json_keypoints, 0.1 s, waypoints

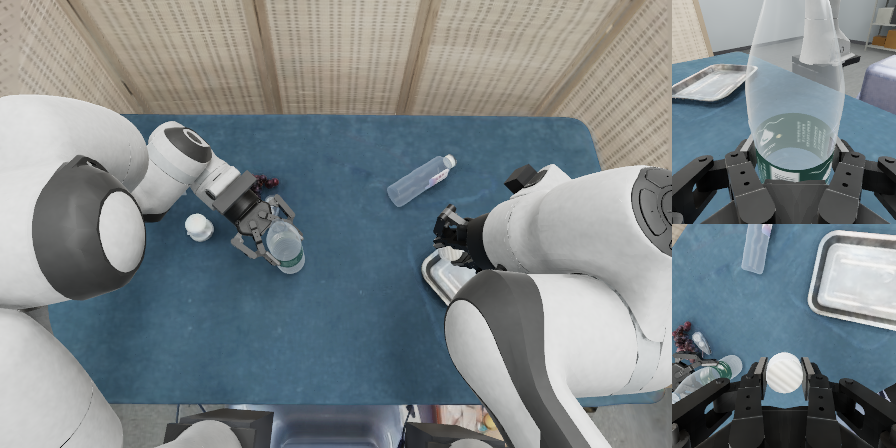R 348 -146 312, 22 19 -96, -58 -76 -29, 30. L 404 133 101, -55 -76 -34, -81 59 0, 59. Camera 153 17 873, 37 2 -93, 6 -100 0
{"right": {"points": [321.8, -169.2, 426.6, 362.7, -127.1, 319.1, 333.8, -164.6, 304.8]}, "left": {"points": [470.3, 224.0, 142.0, 372.2, 156.0, 100.6, 436.3, 109.5, 100.8]}}

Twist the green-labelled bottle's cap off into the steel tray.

{"right": {"points": [322.8, -211.6, 416.5, 352.1, -186.0, 302.5, 338.4, -199.8, 297.6]}, "left": {"points": [470.6, 224.4, 137.6, 388.1, 145.2, 96.4, 420.2, 121.7, 96.5]}}
